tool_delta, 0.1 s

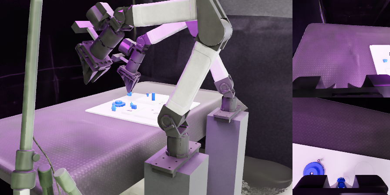R -78 321 1364, -44 88 17, 38 1 93, 13. L -181 183 919, -63 67 40, 53 -1 85, 28. Camera 382, 0 25 97, 100 0 0

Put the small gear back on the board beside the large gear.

R494513494499501502487 L500500500500500500499
